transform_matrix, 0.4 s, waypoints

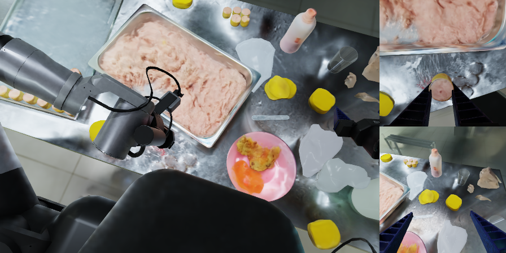R 444 -327 276, 80 20 -57, 24 -97 0, 103. L 280 132 116, 25 -9 -96, -34 -94 0, 32. Camera 133 -2 807, 27 9 -96, 31 -95 0
right matrix: 0.552 0.244 0.798 0.444 0.135 -0.970 0.203 -0.327 0.823 -0.004 -0.568 0.276; gripper: 0.103
left matrix: 0.907 -0.337 0.250 0.280 -0.326 -0.941 -0.085 0.132 0.264 -0.004 -0.964 0.116; gripper: 0.032

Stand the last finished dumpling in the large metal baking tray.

left matrix: 0.966 -0.012 0.260 0.347 -0.011 -1.000 -0.003 0.274 0.260 0.000 -0.966 0.146; gripper: 0.030
